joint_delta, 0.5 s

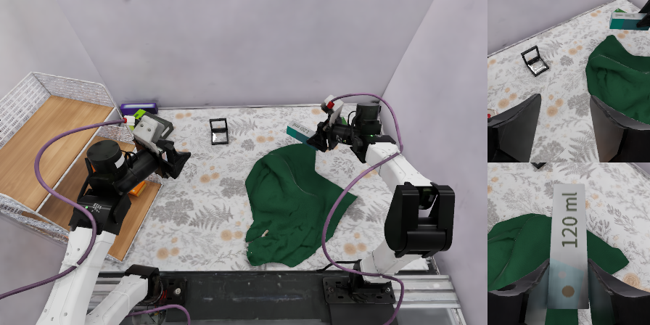R joints -1 96 69 -9 -46 -24, 440 -203 191, 58 71 -41, 76 -65 -5, 35. L joints -9 51 59 -20 26 4, 288 189 347, 81 -56 -18, -57 -82 0, 57. Camera -121 7 903, 55 2 -84, 0 -100 -3

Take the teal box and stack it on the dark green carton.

R472563466687654607465 L500500500500500500501
